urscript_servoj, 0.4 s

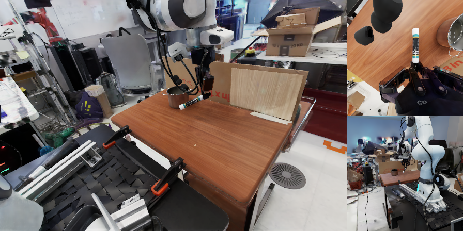R joints 0 25 -2 -118 0 145 36, 598 -23 92, 2 -1 -100, 60 80 1, 16. Camera 168 -363 355, 53 66 -53, 72 -68 -13
servoj([-0.0046, 0.4412, -0.0309, -2.0604, -0.0003, 2.5259, 0.6197])
rq_move(207)

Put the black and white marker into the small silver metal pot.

servoj([0.0428, 0.3695, -0.0005, -2.1196, -0.1209, 2.6280, 0.4425])
rq_move(255)
